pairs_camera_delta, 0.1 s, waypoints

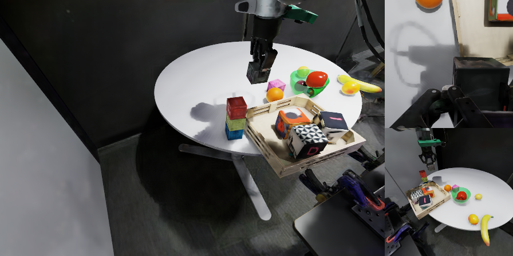R 220 -192 617, 9 69 72, 13 71 -70, 46. Camera 546, -8 -70 -71

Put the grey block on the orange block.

position x=-59 y=+39 z=-51 rotation rx=-0.4 ry=+0.4 rz=+1.5 grip=-40
